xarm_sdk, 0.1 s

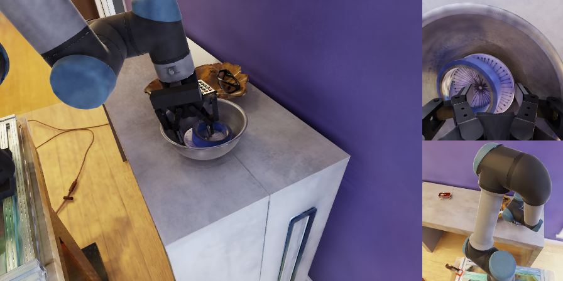R 435 -74 41, 13 -7 -99, -86 49 -15, 60. Camera 223 -538 440, 37 67 -64, 85 -52 -6
arm.set_servo_cartesian([435.4, -74.2, 40.7, -171.6, 0.0, -119.9])
arm.set_gripper_position(598)

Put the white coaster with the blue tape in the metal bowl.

arm.set_servo_cartesian([432.0, -72.3, 37.9, -177.2, -0.1, -119.9])
arm.set_gripper_position(605)
